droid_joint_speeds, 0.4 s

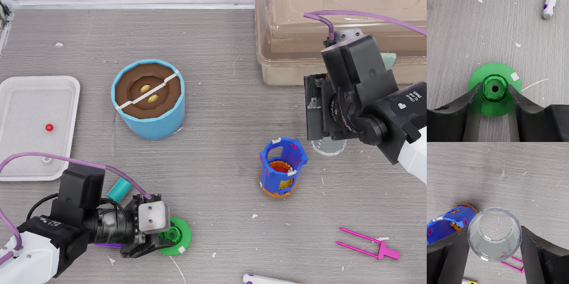R joints 27 91 81 -46 13 16, 355 -158 180, 59 5 -81, 12 -99 2, 61. L joints -16 73 22 -5 53 49, 194 125 47, 11 -86 -49, -99 -12 0, 30. Camera 0 8 856, 42 4 -90, 2 -100 -4

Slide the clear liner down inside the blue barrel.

[0.61, 0.02, 0.00, 0.11, 0.33, 0.36, 0.44, 0.00, 0.00, 0.00, 0.00, 0.00, 0.00, 0.82]
